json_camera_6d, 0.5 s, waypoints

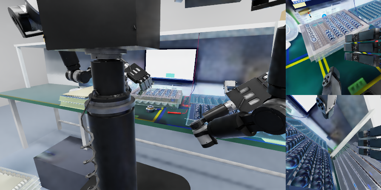R 478 -34 632, 38 9 92, -92 -9 39, 114, tips -112 -40 144, -161 -174 131, -137 -196 130, -110 -215 123. L -54 -23 918, -11 65 76, 99 15 2, 48, tips -111 62 133, -112 118 134, -87 136 133, -65 156 127. Camera 353, -1 -96 -28
{"right": {"position": [0.478, -0.034, 0.632], "rotation": [-0.122, 0.991, -0.047, -0.917, -0.094, 0.387], "gripper": 0.114, "thumb": [-0.112, -0.040, 0.144], "index": [-0.161, -0.174, 0.131], "middle": [-0.137, -0.196, 0.130], "ring": [-0.110, -0.215, 0.123]}, "left": {"position": [-0.054, -0.023, 0.918], "rotation": [0.096, -0.750, 0.655, 0.989, 0.145, 0.021], "gripper": 0.048, "thumb": [-0.111, 0.062, 0.133], "index": [-0.112, 0.118, 0.134], "middle": [-0.087, 0.136, 0.133], "ring": [-0.065, 0.156, 0.127]}}

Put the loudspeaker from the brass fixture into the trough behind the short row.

{"right": {"position": [0.476, -0.035, 0.633], "rotation": [-0.123, 0.991, -0.047, -0.917, -0.095, 0.387], "gripper": 0.114, "thumb": [-0.112, -0.040, 0.144], "index": [-0.161, -0.173, 0.131], "middle": [-0.137, -0.196, 0.130], "ring": [-0.109, -0.214, 0.123]}, "left": {"position": [0.040, 0.038, 0.878], "rotation": [0.025, -0.601, 0.799, 0.971, 0.206, 0.124], "gripper": 0.047, "thumb": [-0.111, 0.062, 0.134], "index": [-0.112, 0.117, 0.134], "middle": [-0.087, 0.135, 0.133], "ring": [-0.065, 0.156, 0.127]}}
